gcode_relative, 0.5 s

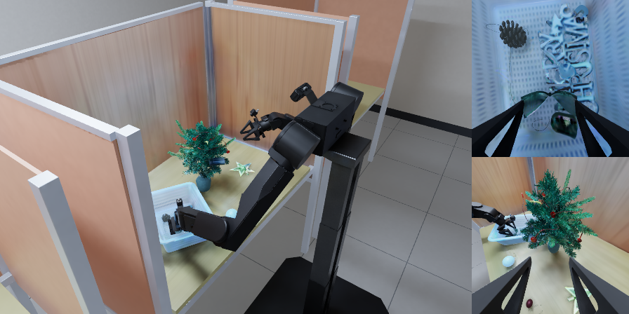R 440 -145 312, 61 69 -39, 75 -66 0, 60. L 444 309 45, 34 -24 -91, -59 -81 0, 80. Camera -400 1078 1197, 49 -67 -56, -81 -59 0

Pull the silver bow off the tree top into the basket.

T1 G91 G1 X0.0 Y0.0 Z0.0 A0.0 B0.0 C0.0 S60.2
T2 G91 G1 X0.3 Y-0.5 Z0.0 A0.0 B-0.1 C-0.1 S74.2
